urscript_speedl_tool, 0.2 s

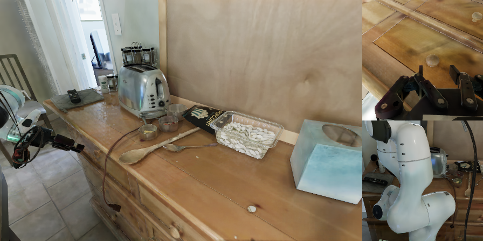R -418 443 572, 77 60 21, -61 60 52, 56. Camera 339, -1 48 88, 100 1 0

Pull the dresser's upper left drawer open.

speedl(in_tool([-0.002, -0.002, -0.004, 0.00, 0.00, 0.00]), a=5)
rq_move(92)
